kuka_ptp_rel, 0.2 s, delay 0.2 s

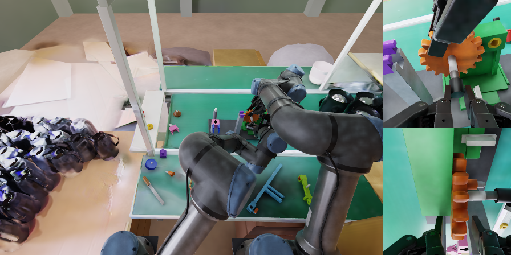R joints -96 -124 -76 -74 120 83, 687 -303 149, -2 50 -86, -100 0 2, 36. L joints -133 -136 -86 -3 125 -18, 609 -317 120, 82 1 -58, -11 -98 -18, 18. Camera -85 -1 914, 65 2 -76, 3 -100 -1

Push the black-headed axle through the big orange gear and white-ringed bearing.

R: PTP_REL {A1 -0.98, A2 0.38, A3 2.75, A4 -3.72, A5 -0.06, A6 -1.14}
L: GRIP(0.1)
